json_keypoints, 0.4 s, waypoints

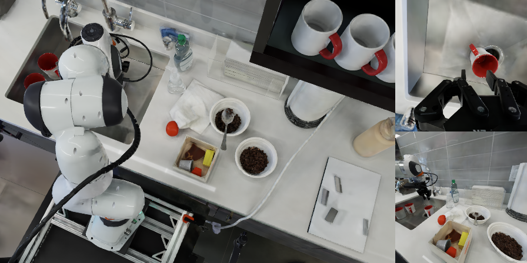R 461 253 67, 9 4 -99, -26 96 2, 39. Camera -8 -307 1401, 27 12 -96, 41 -91 0
{"arm": {"points": [450.2, 247.8, 186.3, 469.2, 224.4, 66.4, 453.6, 281.8, 67.5]}}

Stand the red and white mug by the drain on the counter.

{"arm": {"points": [480.1, 276.4, 64.7, 506.9, 251.4, -53.5, 488.5, 308.2, -54.6]}}
